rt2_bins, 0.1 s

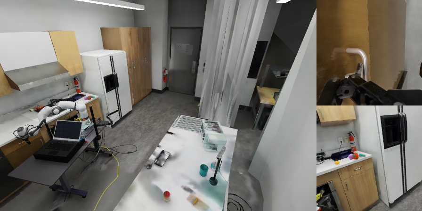R 582 543 65, 39 -20 -90, -87 25 -43, 88. Camera -1600 1720 1543, 19 -86 -48, -98 -21 0

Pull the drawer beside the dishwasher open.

0 128 128 127 128 128 129 1
